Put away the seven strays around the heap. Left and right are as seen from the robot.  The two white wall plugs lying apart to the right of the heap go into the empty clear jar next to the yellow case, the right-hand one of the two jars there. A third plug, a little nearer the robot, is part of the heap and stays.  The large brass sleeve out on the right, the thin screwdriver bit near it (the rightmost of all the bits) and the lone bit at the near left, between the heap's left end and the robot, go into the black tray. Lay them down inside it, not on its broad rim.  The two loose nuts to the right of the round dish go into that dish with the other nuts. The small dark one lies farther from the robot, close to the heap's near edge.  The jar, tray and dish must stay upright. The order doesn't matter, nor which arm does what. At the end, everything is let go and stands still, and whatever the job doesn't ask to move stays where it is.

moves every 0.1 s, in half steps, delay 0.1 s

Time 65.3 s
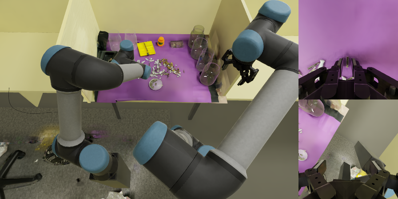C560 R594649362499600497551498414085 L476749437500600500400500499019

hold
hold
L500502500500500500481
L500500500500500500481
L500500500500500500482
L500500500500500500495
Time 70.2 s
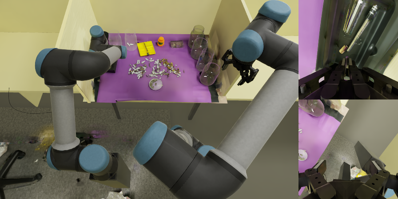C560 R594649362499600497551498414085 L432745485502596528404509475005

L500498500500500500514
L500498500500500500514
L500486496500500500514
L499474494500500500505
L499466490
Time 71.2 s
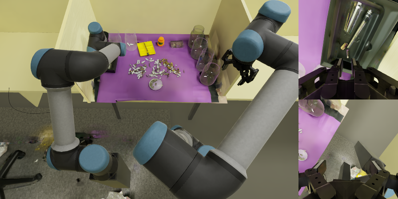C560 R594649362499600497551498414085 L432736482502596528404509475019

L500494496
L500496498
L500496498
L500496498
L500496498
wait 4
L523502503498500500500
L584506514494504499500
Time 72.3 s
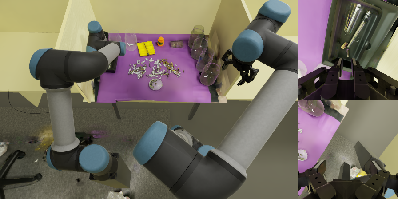C560 R594649362499600497551498414085 L434735482502596527404509475019

L672512526490510497500
L761518528486516498500
L827522511482520498500
L727516500488514499500
L745520476486514502500
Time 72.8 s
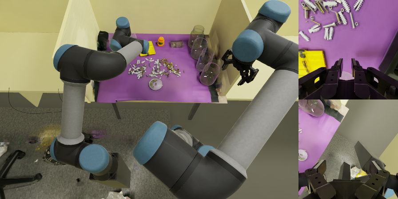C560 R594649362499600497551498414085 L488738485506599516401508485019

L786524445484516504500
L754518451486514504500
L737518426487512506500
L741520404487514508500
L712516415489512505500
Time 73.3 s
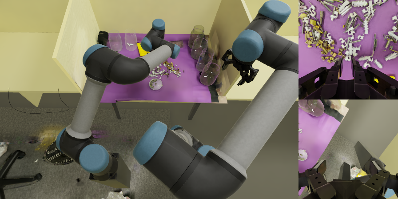C560 R594649362499600497551498414085 L541741471503600505400504494019

L671516414493510505500
L641514417493508505500
L641514415493510505500
L562510463496504502500
L517508490
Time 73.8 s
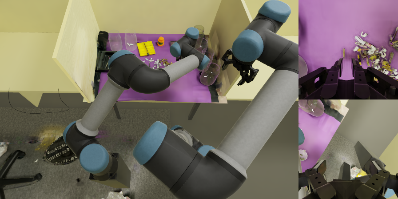C560 R594649362499600497551498414085 L571743454500600500400500501019

L504506500
L504506500
L504506500
L502506500
L502504500
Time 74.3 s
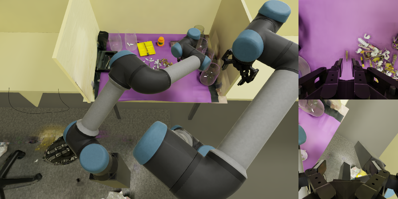C560 R594649362499600497551498414085 L572743454500600500400500501019

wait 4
L500514500
L502536498
L502546496
L500532496
L498512498
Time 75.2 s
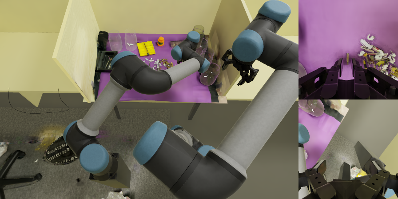C560 R594649362499600497551498414085 L572749454500600500400500501019

hold
L498504498
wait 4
L498500500500500500481
L500498500500500500481
L500498500500500500482
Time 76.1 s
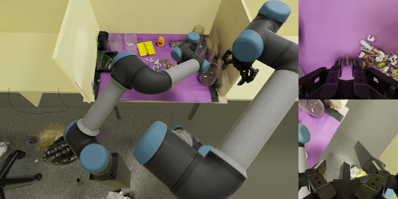C560 R594649362499600497551498414085 L572749454500600500400500501005

L500498500500500500495
L500490500
L500484500
L500472500
L502462502
L502456504
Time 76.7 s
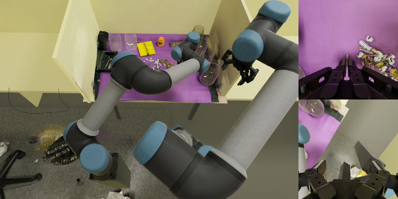C560 R594649362499600497551498414085 L571747453499600499400499501004

L502466504
L502478504
L502486504
L502486504
L502488502
L502488502
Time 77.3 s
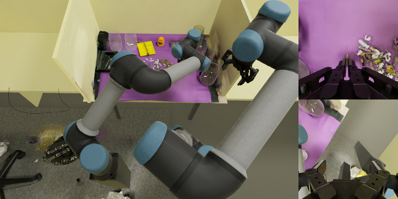C560 R594649362499600497551498414085 L572744454500600499400500501004

L500492502
L500494502
hold
hold
hold
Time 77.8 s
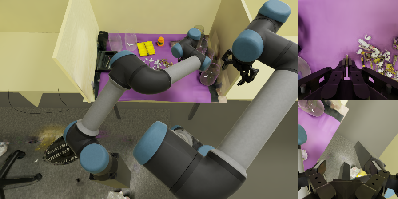C560 R594649362499600497551498414085 L572743454500600500400500501004

hold
L470498516500494500496
L390492555500476500496
L274486601500450500496
L316488580500458500496
L256486580500446500496
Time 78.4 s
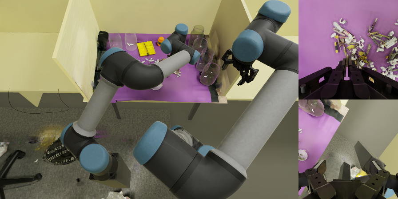C560 R594649362499600497551498414085 L541740468500600500403500477004

L180484575500432500496
L215486563500440500496
L208486532500438500496
L184486502500432500496
L222490496498440500496
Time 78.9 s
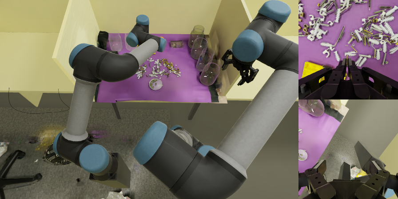C560 R594649362499600497551498414085 L477737478500600500424500435004

L265492473498448500496
L298494463500454500496
L296496457500454500496
L409498476500480500496
L477502493
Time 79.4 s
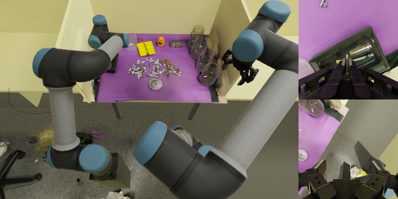C560 R594649362499600497551498414085 L434735471500600500449500414004

L500504498
L500504498
L500504498
L500504498
L500504498
L500504498
L500504498
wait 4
L500526500
L502570500
L502588498
L502558498
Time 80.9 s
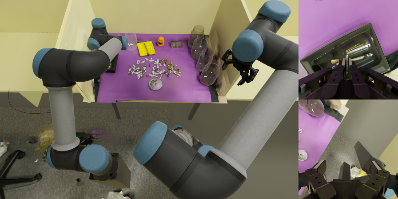C560 R594649362499600497551498414085 L434744471500600500449500414004

L500520500
L500502500
hold
hold
hold
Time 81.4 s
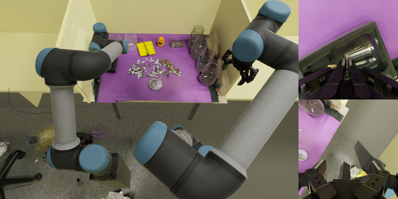C560 R594649362499600497551498414085 L434747471500600500449500414004

L502498502500500500514
L502498502500500500507
L500486502500500500507
L500474500
L500464500
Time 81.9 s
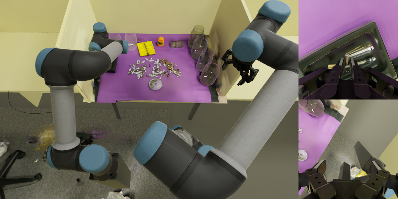C560 R594649362499600497551498414085 L434745471500600499449499414011

L500462502
L500460504
L500460502
L500466502
L500466502502500500540
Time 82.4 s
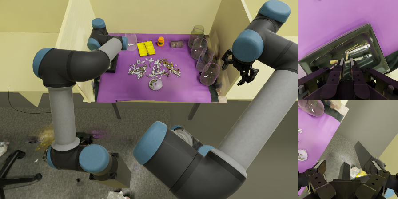C560 R594649362499600497551498414085 L434738470500600499449499414011

L500462504502500500540
L500466502502500500540
L500478502502500500540
L500490502500500500540
L500492502500500500539
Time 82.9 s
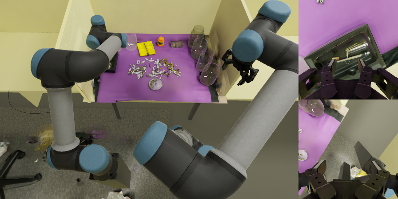C560 R594649362499600497551498414085 L434734471500600499449500414063

L500494500500500500528
L500496500502500500517
L500496500500500500505
hold
hold
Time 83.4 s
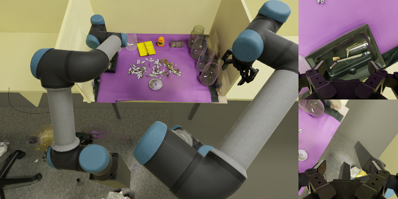C560 R594649362499600497551498414085 L434734471500600500449500414085

hold
hold
L506486485
L522450447
L538406393
L547382350
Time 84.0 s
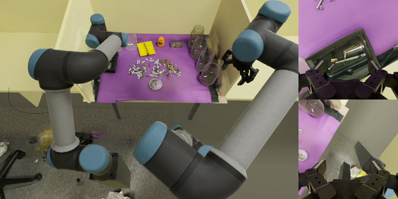C560 R594649362499600497551498414085 L437726463500600499449500414085

L543386332
L532410343
L519444389
L510476447
L505494487
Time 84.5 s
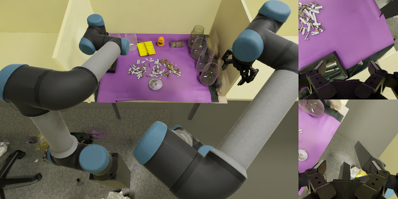C560 R594649362499600497551498414085 L444708433500600500449500414085

hold
hold
hold
hold
hold
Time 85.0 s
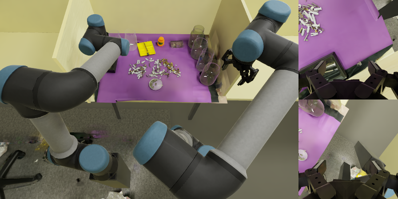C560 R594649362499600497551498414085 L444708433500600500449500414085

hold
hold
hold
hold
hold
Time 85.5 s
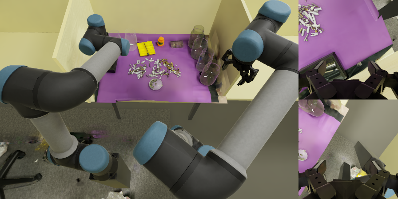C560 R594649362499600497551498414085 L444708433500600500449500414085

hold
hold
hold
hold
hold
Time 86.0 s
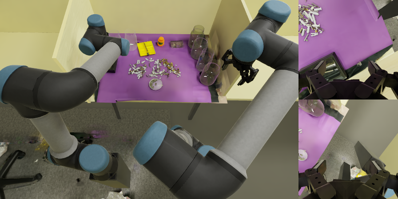C560 R594649362499600497551498414085 L444708433500600500449500414085

done
